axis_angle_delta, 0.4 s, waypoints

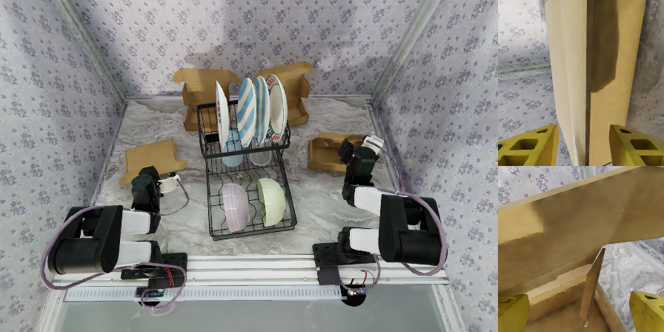R 333 -404 126, 85 -44 -29, -49 -85 -17, 66. L 308 336 66, 89 21 -40, -39 -8 -92, 32. Camera -141 9 852, 50 -3 -86, -6 -100 -1

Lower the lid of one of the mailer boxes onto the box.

right position: 3.3 1.9 0.5; rotation: -0.42 -0.75 -0.50 11.5; gripper: 6.5
left position: 0.3 0.1 0.0; rotation: 0.27 -0.77 0.57 0.7; gripper: 3.1
